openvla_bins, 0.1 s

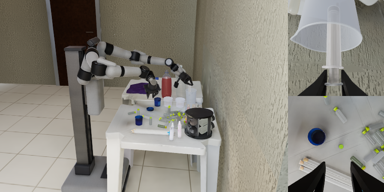R 44 5 1754, -11 71 69, 96 -10 25, 34. L 380 -96 2040, 71 61 35, -15 -35 92, 19. Camera 832, 0 -94 -34

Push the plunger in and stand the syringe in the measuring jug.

128 128 128 128 128 128 106 129 133 129 127 130 129 35
